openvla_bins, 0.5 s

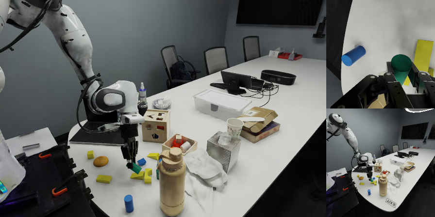R -131 232 791, 7 100 -2, 20 0 98, 29. Camera 648, -1 -90 -44

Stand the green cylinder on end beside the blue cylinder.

139 138 108 118 58 155 1
